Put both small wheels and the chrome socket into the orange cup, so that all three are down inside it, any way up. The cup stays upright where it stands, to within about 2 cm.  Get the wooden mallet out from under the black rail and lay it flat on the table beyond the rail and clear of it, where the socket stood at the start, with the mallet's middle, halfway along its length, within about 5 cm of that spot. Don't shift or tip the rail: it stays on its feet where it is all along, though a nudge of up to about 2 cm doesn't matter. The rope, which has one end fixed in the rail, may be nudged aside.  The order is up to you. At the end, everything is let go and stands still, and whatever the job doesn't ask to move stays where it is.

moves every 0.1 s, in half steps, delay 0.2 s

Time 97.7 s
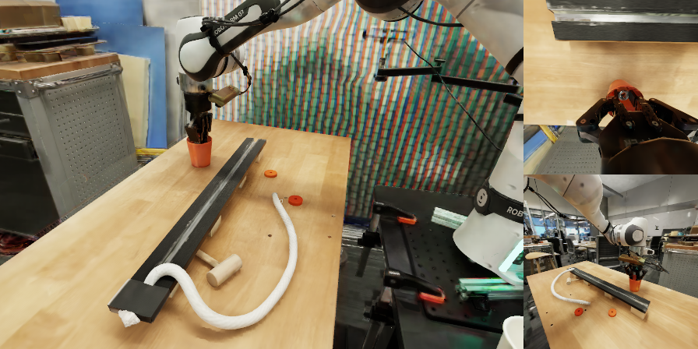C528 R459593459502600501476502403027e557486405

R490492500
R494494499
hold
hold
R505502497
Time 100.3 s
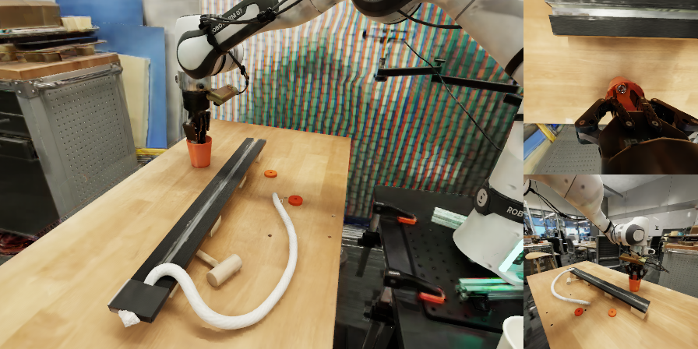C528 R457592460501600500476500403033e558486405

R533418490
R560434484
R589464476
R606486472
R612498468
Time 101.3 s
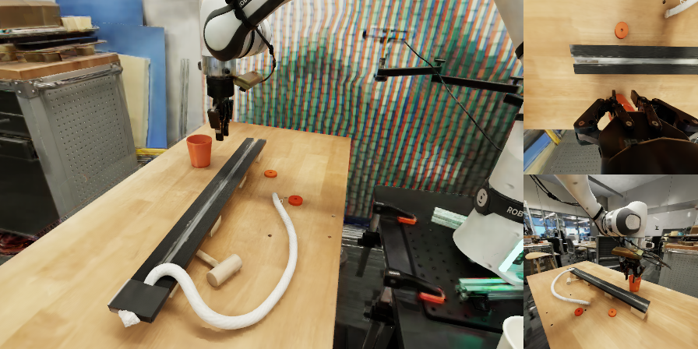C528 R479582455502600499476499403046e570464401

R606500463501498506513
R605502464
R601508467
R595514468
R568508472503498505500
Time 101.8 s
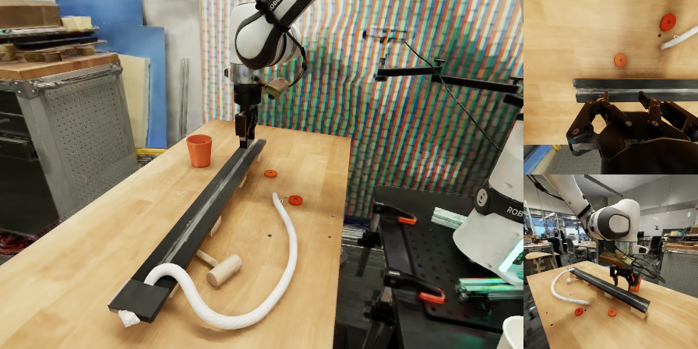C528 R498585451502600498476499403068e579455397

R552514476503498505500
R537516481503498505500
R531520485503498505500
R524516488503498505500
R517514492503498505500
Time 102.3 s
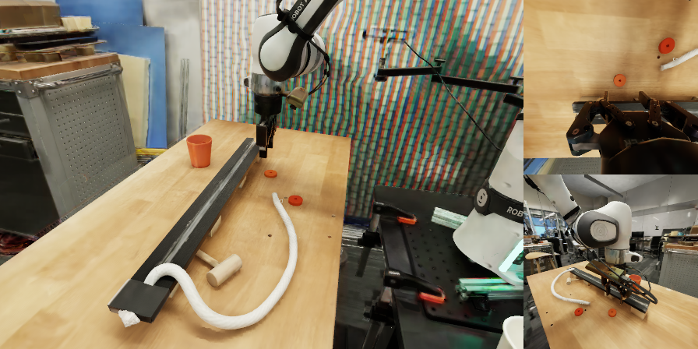C528 R509591447503600498475499403068e583451396

R507512496503498505500
R502510498503498505500
R498512500503498505500
R496512501503498505500
R494514501503496505500
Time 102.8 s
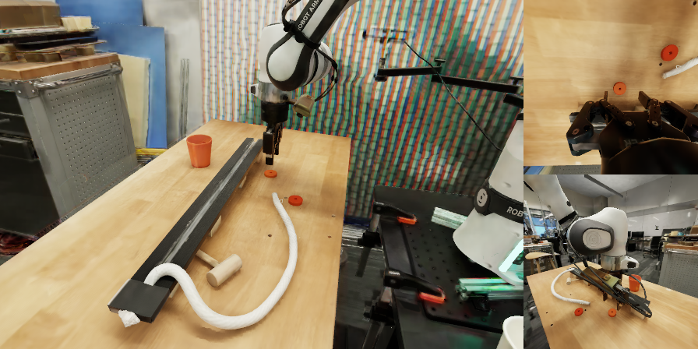C528 R513594446502600499475499403068e583451396

R490518502503496503500
R488514503
R488510503
R487504505503498505500
R485502506503498505500
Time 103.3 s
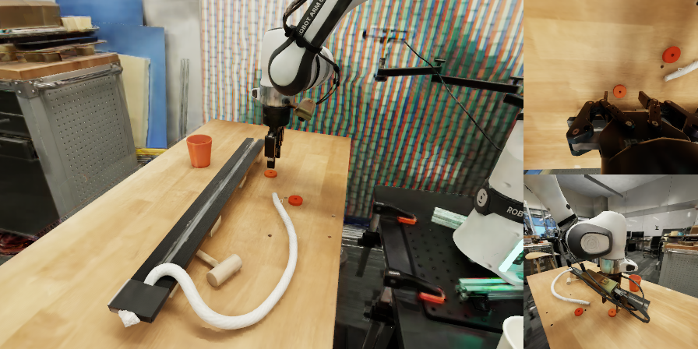C528 R514597445502600498475499403068e583451396

R487500505503496505500
R487500505503496503500
R490502502
R492502502
R494502499
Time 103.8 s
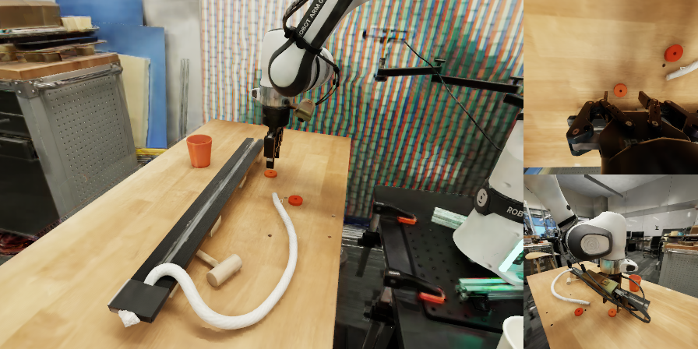C528 R513597446501600499476500403068e582452397

R496500499
hold
hold
hold
hold
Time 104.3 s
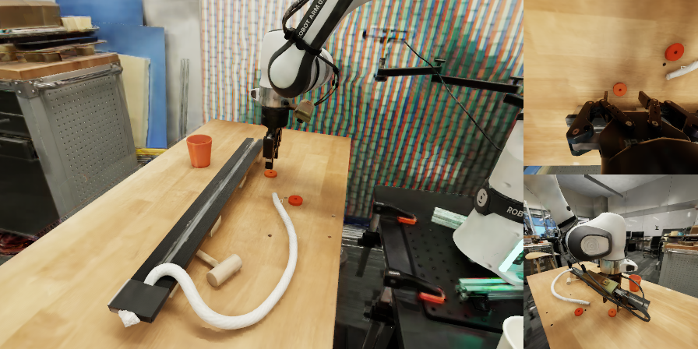C528 R512597445501600500477500403068e582452397

hold
hold
hold
hold
hold
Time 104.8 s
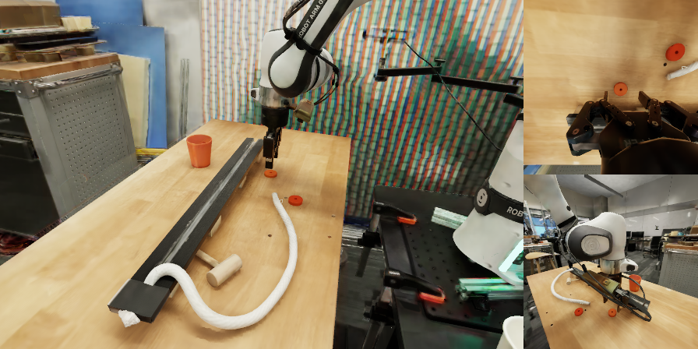C528 R512597446500600500477500403068e582452397

R500514502
R503528503
R501538504
R499542504
R497536505
R497528505
R497518507
R499512506
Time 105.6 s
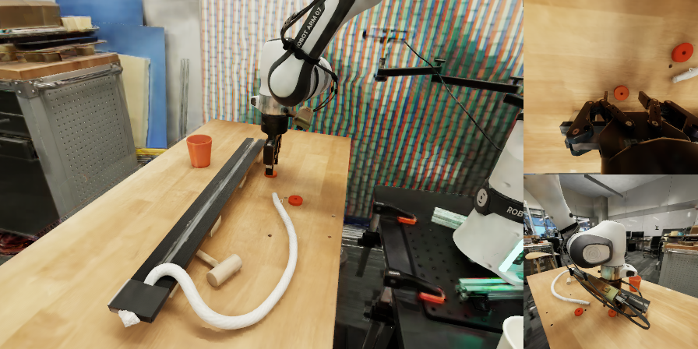C528 R513603445501600499477499403068e580455399

R499506506
R499504506
R499502506
R501502506
R501502506
R503502503
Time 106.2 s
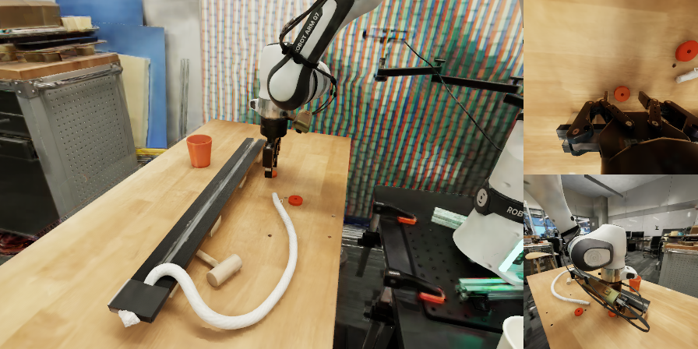C528 R512604446501600499477499403068e579456400

R502502502502502500460
R500500500502502500460
R500500498500500500460
R499500496500500500460
R500500498500500500460
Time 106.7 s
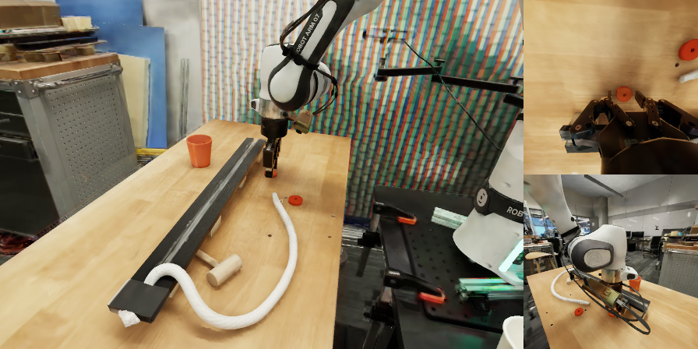C528 R512605447501600500476500403045e579456400

R502500498500500500464
R502500498500500500464
R502500498500500500464
hold
hold
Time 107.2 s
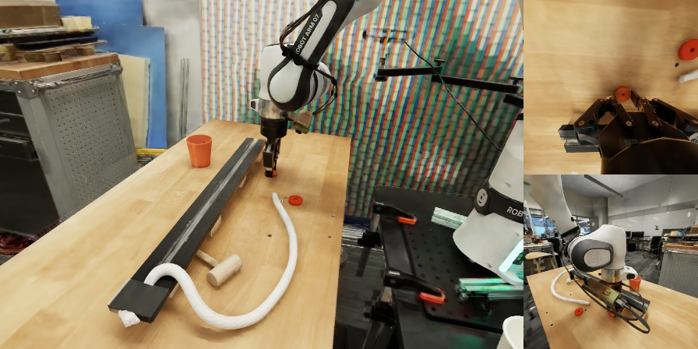C528 R512604447501600500476500403036e580455399

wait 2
R502484498
R502468498
R498438498
R496412499
R489394498
R483384498
R469392497
R456402498
R440422499494502499490
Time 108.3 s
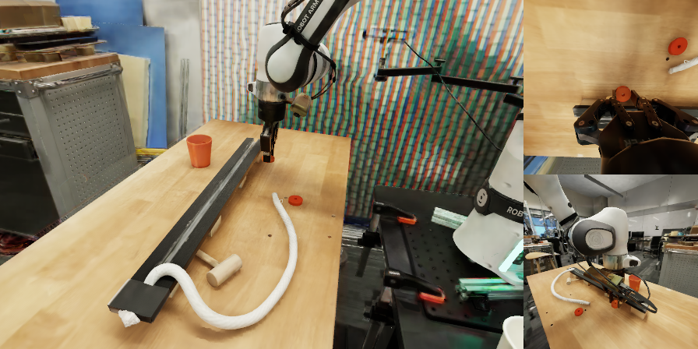C528 R509590449500600503477503403036e583451396

R427438502494502499490
R417458507492502500490
R408472509491502498490
R403488514491500498490
R397498517491500498490
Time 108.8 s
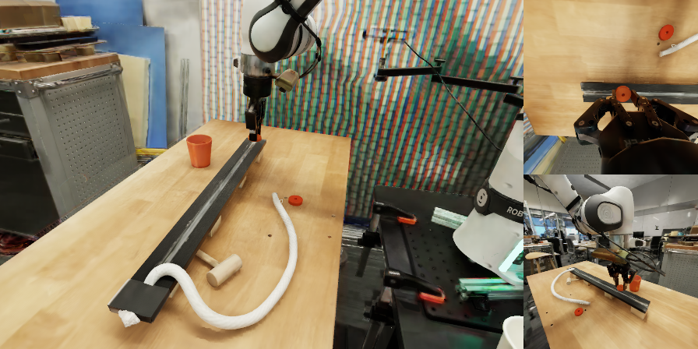C528 R496577452500600504477504403036e582451394

R396502520491500498490
R396500522491502498490
R396500522491502498490
R395500524493502497490
R395504524493500497490
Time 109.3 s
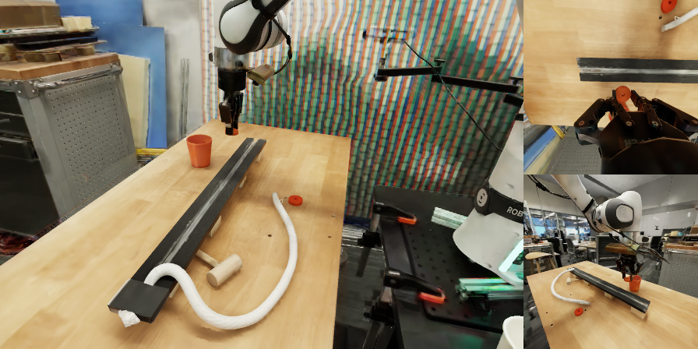C528 R479576455500600503476503403036e573460398

R401510525493500497490
R425512521
R439522520
R451526517
R460524515
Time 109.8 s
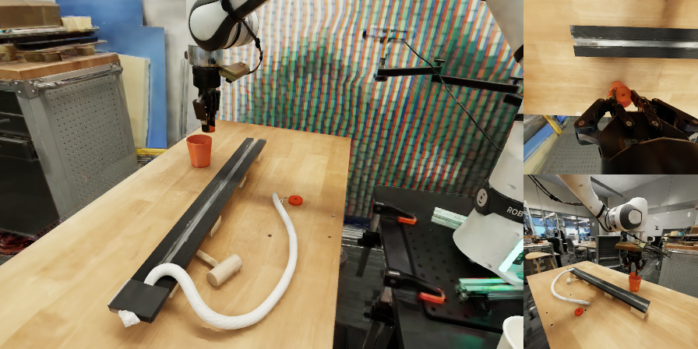C528 R463577458499600502476501403036e564472401

R474526510
R485526507
R493524506
R499516504
R501514504
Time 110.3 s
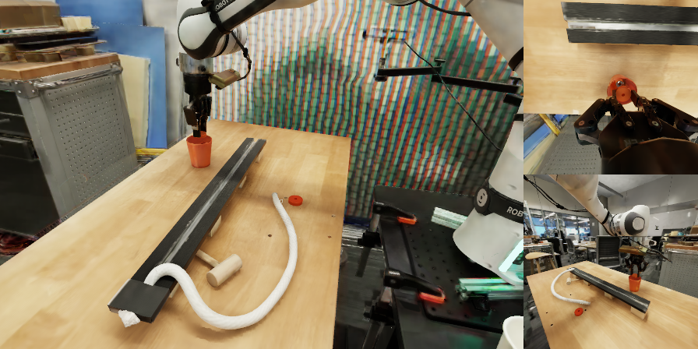C528 R458582460499600501476501403036e560480403

R501512504
R502512502
R502514502
R502514502
R501510504
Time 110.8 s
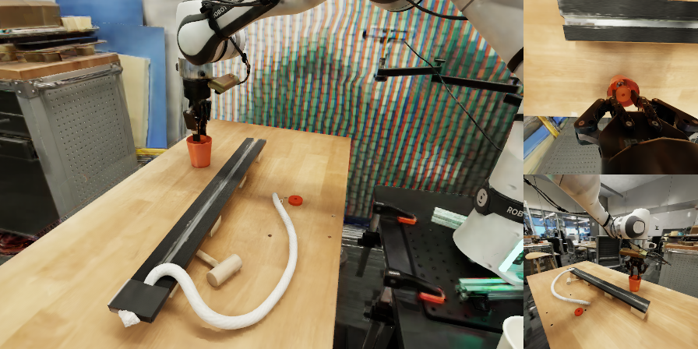C528 R458584460500600500476500403036e559482404

R501504504
R499502504
R499500504
R499500504
hold
hold
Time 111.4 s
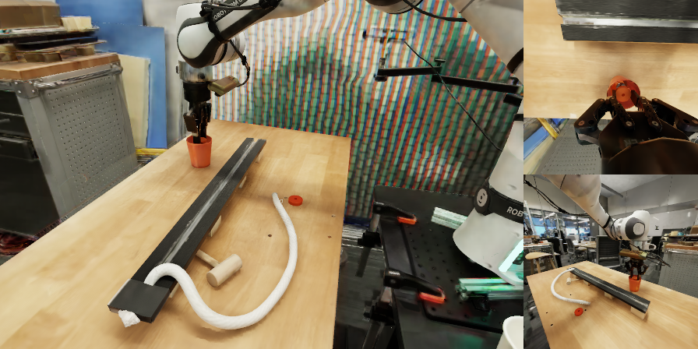C528 R458586460500600500476500403036e558483404

R504500501
R504498501
R504498499
hold
hold
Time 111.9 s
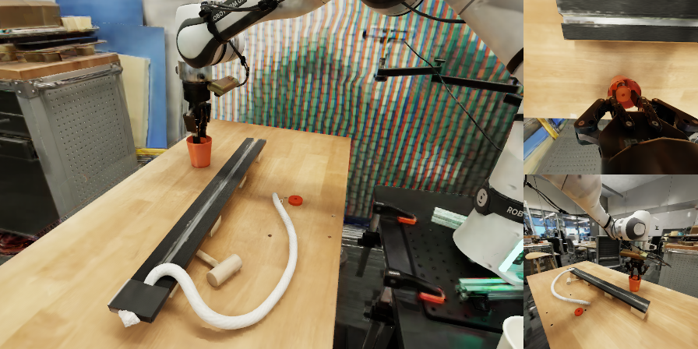C528 R458586460501600500476500403036e558484404

hold
hold
R500500498500500500514
R500500498500500500506
R500500498500500500506
hold
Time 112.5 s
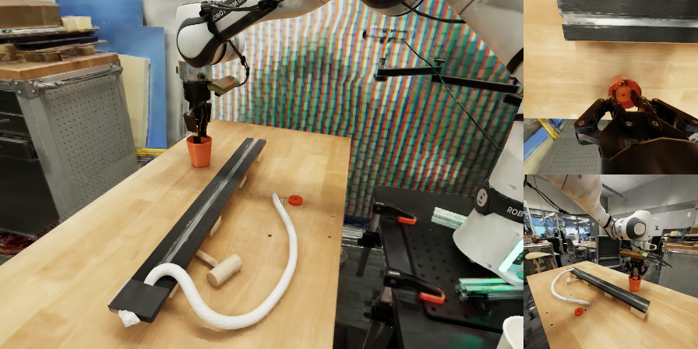C528 R458586461501600500476500403039e558484404

hold
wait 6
R502484500
R502468500
R521456485
R541448472
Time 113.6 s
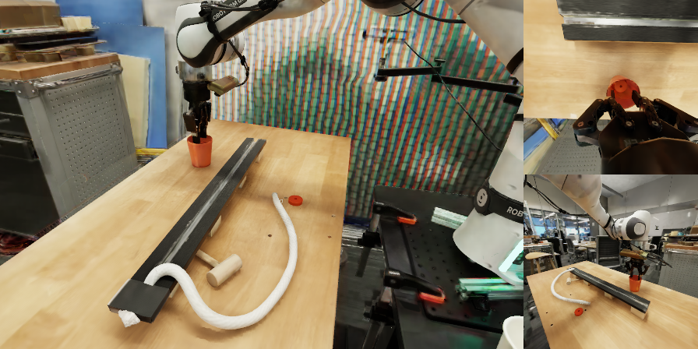C528 R458586460501600500476500403041e559482404

R565460454
R583472442
R594488435
R600498434
R602502434501502504526
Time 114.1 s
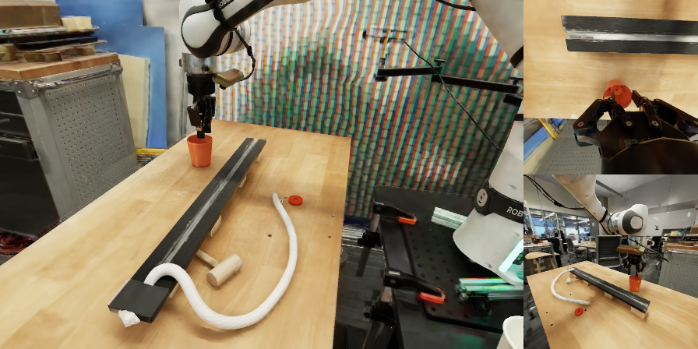C528 R465580455502600499477500403041e563473402

R602502434501502504526
R602500434501502504523
R600498436501502504514
R598498436501504506505
R597498439501504506500
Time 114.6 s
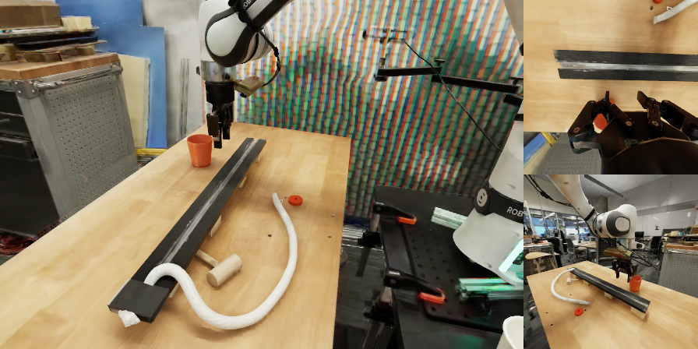C528 R480584444503600499478500402069e571460397

R597498439501504506500
R595498439501504506500
R593496440501504506500
R591496440501506506500
R589496441499506506500
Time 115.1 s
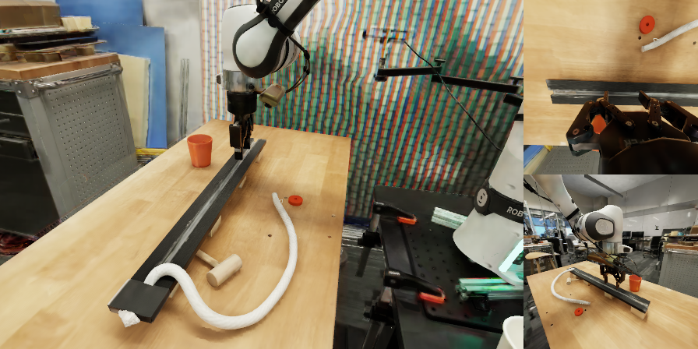C528 R493586435503600500479500402068e578452392

R589494443500506508500
R587494443500506508500
R587494443502506508500
R587496443502506508500
R584498446502506508500
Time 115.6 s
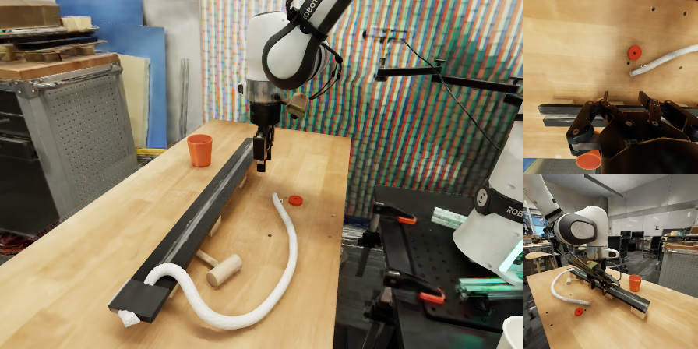C528 R509589423504600499479500402068e586445386

R561494461502506508500
R552496468502508508500
R543498472500508508500
R539502475500508508500
R534500478500506508500
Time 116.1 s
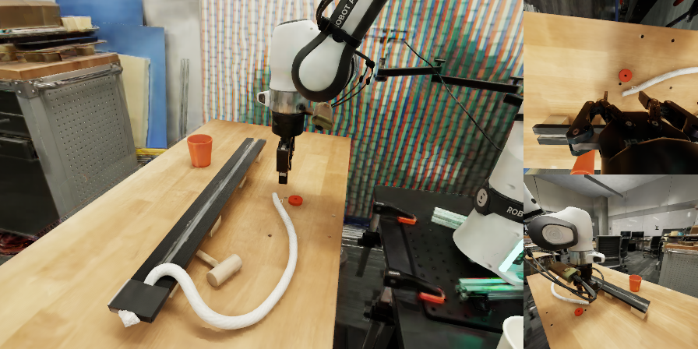C528 R521592415504600500479501402068e591442382

R525500484502506508500
R518500490502506508500
R513500493502506508500
R511500493502506508500
R507500496502506508500
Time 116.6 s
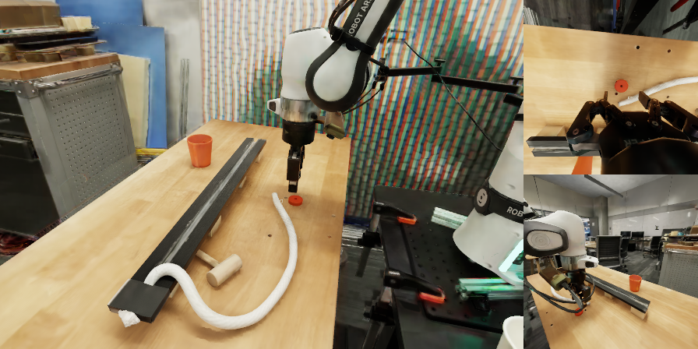C528 R526595412504600499479500402068e592441381

R503502497502506508500
R502506500501506506500
R498504502501506506500
R497502503501506506500
R495500503501506506500
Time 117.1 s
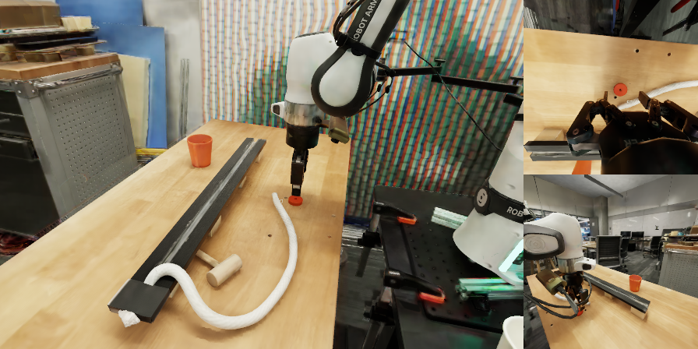C528 R528597411503600499479500402068e591441381

R495498505501506506500
R495496505501506506500
R495496505501506506500
R498498502501504504500
hold
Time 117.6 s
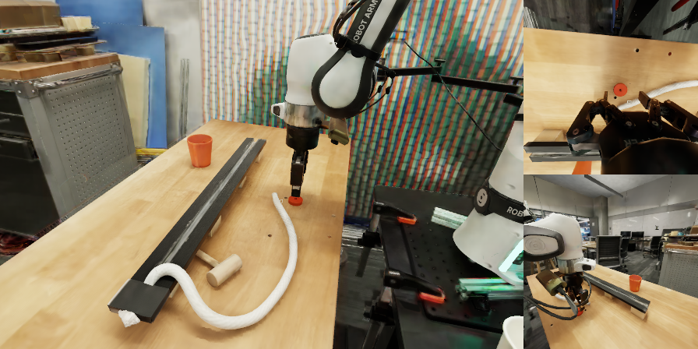C528 R527597411502600499478500403068e591442381

hold
hold
hold
hold
hold
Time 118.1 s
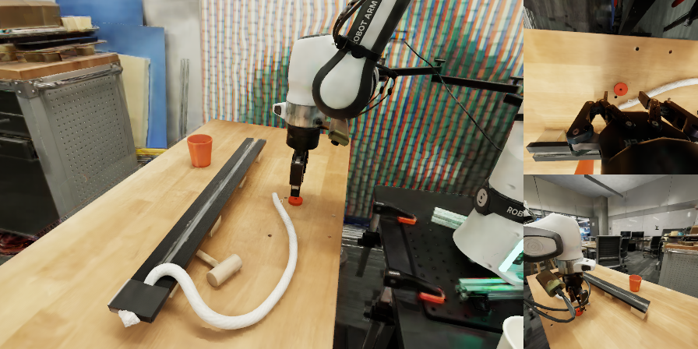C528 R527597411501600500476500403068e591442381

hold
R500496502
R500496502
R500496502
hold
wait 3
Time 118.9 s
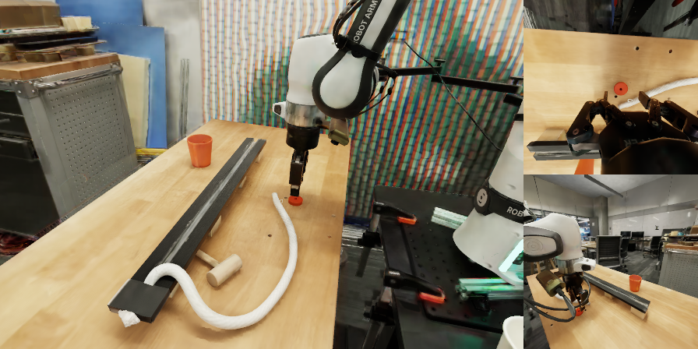C528 R527597411500600500476500403068e591442381

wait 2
R502514500500494500500
R502528500500490500500
R500538500500486500500
R497546503500484500500
R493546504500488502500
R491542504502492502500
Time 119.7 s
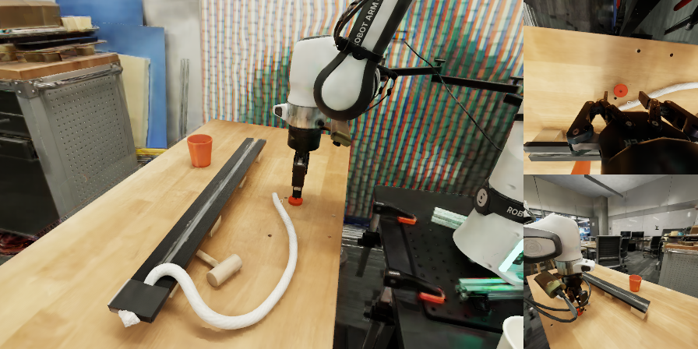C528 R528599411501600499481500402068e590442382

R491534506
R489528505
R489522505
R487518505
R487516505
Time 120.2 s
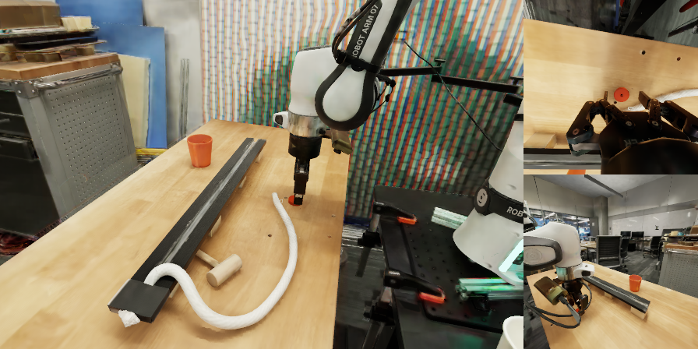C528 R529603410501600500484500401068e587444384

R487514505
R487514507
R487514507
R489514505500500500460
R490512502500502500460
R494508501500502500460
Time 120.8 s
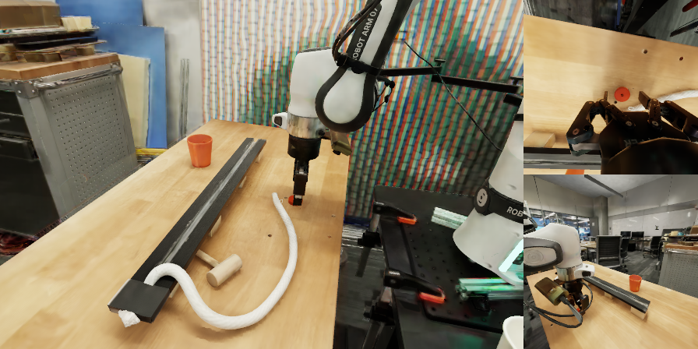C528 R528604411500600500486500401065e586445384

R496502501500502500460
R500498500500502500460
R502496500500500500463
R502496500500500500463
R502496500500500500463
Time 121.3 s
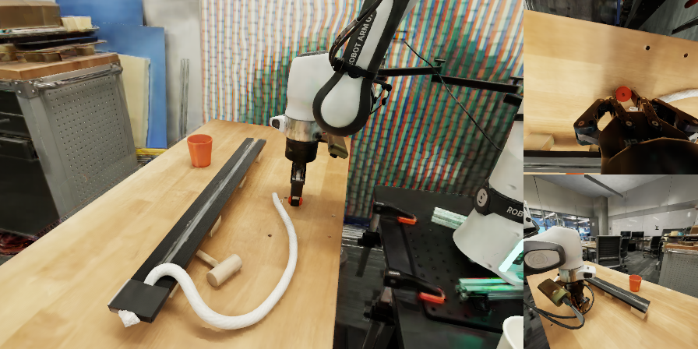C528 R527605411500600500485500401037e585446385

R502496500
R502496500
R502496500
R502496500
R502480500
R502464500
R495438505
R490418509
R475412516
R460416523
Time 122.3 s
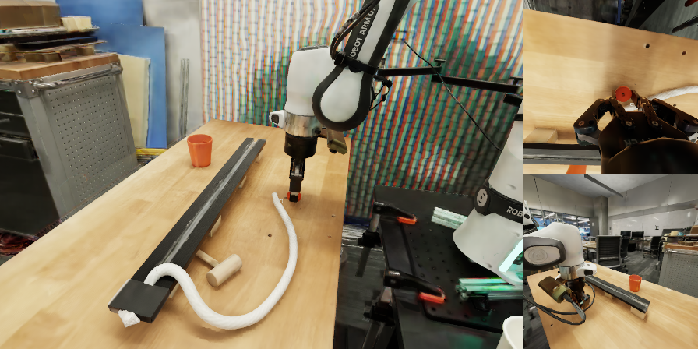C528 R525600413500600501484501401037e588444384

R447432530
R439448537495498497490
R431466540493498497490
R425478542493496497490
R420492545491496498490
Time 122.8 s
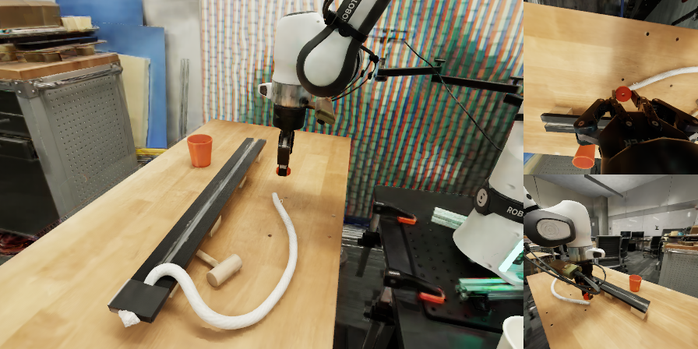C528 R516586420499600503483503401037e592441381

R416500546491496498490
R415504548491496496490
R413506551491496496490
R413504551493496495490
R414504553493496497490
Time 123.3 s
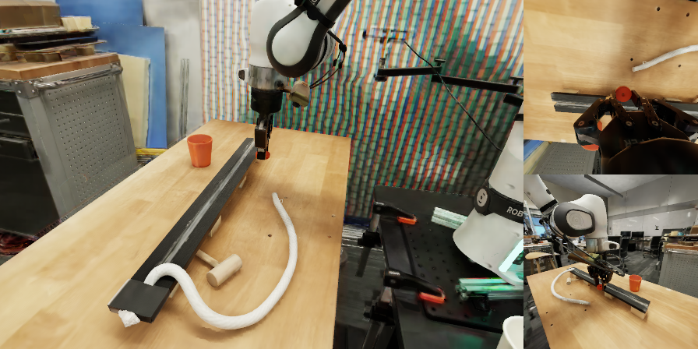C528 R502581430499600503483503401037e587445385

R416504552493496497490
R416506552493496497490
R414506553495494495490
R414506553495494495490
R412506553495494495490
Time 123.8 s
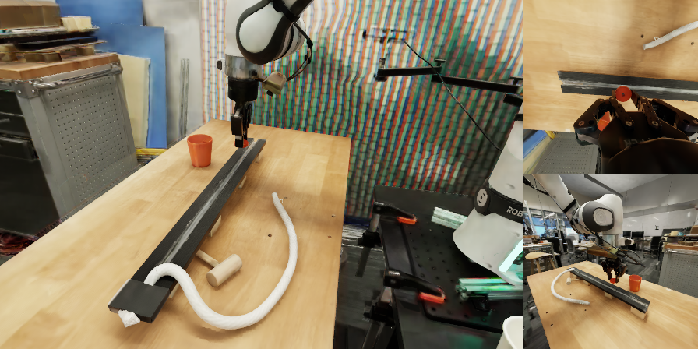C528 R487577440499600502482502402037e579451391

R412508553495494495490
R410510554495494495490
R409512552497494497490
R407518552497494497490
R411524549497492497490
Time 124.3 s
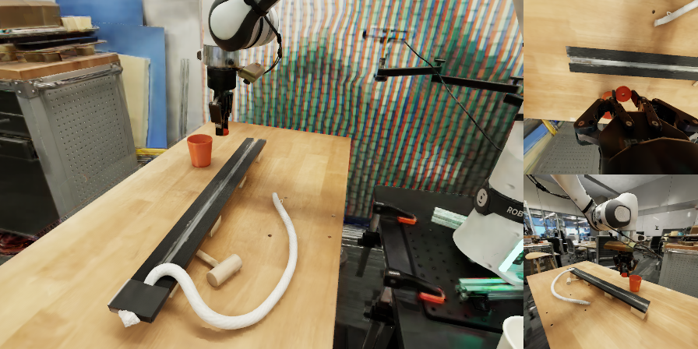C528 R475574450499600501482501402037e572460397

R430528536497492495490
R439538530497492495490
R448546524497494495490
R456544516497494497490
R467548510497492497490
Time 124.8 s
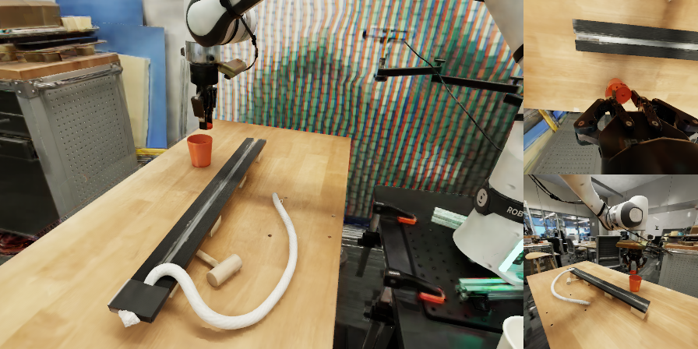C528 R463574458499600501482501402037e564471402

R480550501497492497490
R487548497497492497490
R492540494497492497490
R492536494499492496490
R494536493499492496490
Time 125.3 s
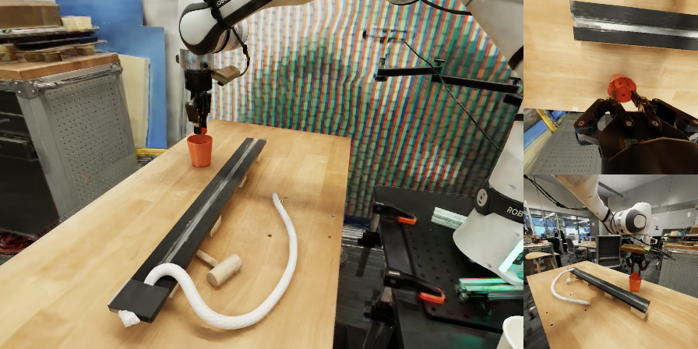C528 R459580461499600500482500402037e560479404

R494536491499494496490
R494538491499494496490
R494538491500494498490
R494534493498494498490
R494528493500494498490
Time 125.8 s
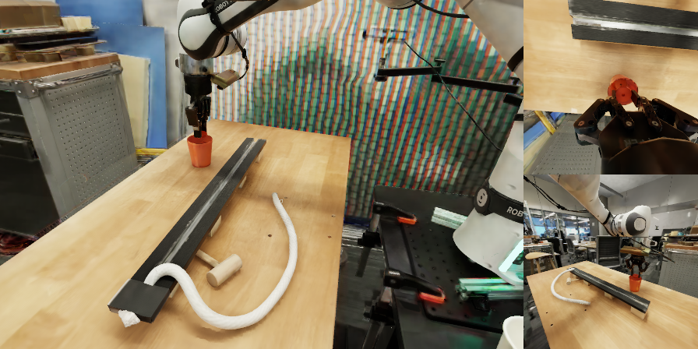C528 R459582461500600501482500402037e560481404

R492524494500494498490
R492524494500494498490
R492524494500494498490
R494524493498494498490
R494522493498494498490
R495516495
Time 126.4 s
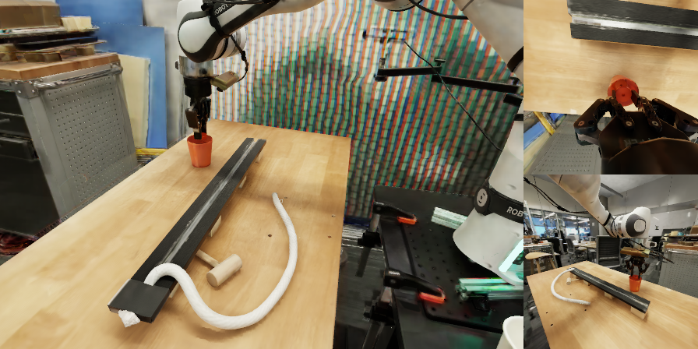C528 R458584460500600501483501401037e559482404

R497506497
hold
R502494498
R502494498
R503496495
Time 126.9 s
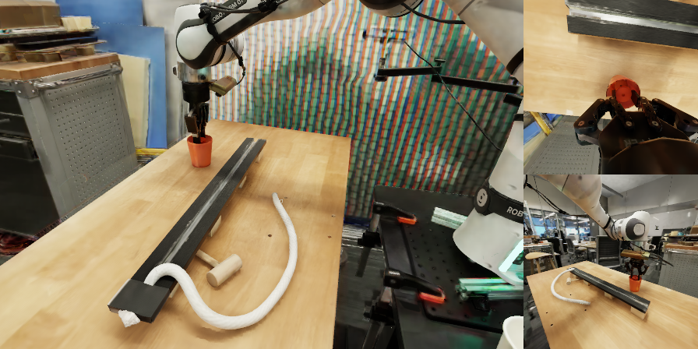C528 R457586460501600501485501401037e558484404

R503498495
R503498495
R503498497
R503498497
hold
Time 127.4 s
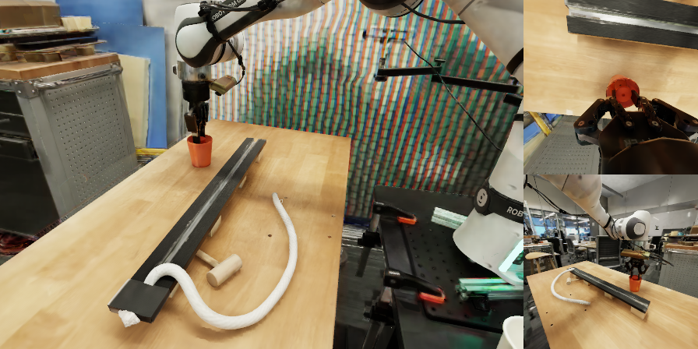C528 R457586460501600500485500401037e558484404

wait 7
R504500499500500500514
R504500499500500500506
R502500500500500500506
hold
hold
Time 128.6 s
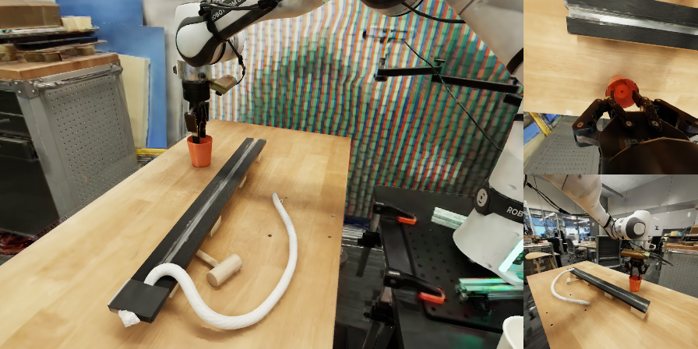C528 R458586460501600500485500401042e558484404

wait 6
R498484500
R498468500
R507458476500502502500
R515454449500504502500
R525466422500508502500
